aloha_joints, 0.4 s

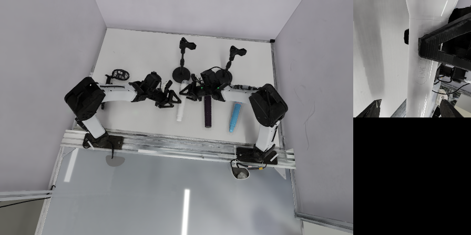R joints 44 113 64 7 -36 62, 285 7 79, 3 84 -55, 2 55 84, 34. L joints -44 98 48 4 38 -59, 222 44 89, -3 -82 -57, -1 -57 82, 69. Camera -195 9 986, 35 2 -94, 9 -100 1
[-0.765, 1.714, 0.846, 0.077, 0.665, -1.024, 0.72, 0.760, 1.976, 1.124, 0.122, -0.622, 1.084, 0.36]

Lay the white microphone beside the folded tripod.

[-0.825, 1.809, 0.900, 0.176, 0.636, -1.034, 0.73, 0.760, 1.976, 1.124, 0.122, -0.622, 1.084, 0.00]
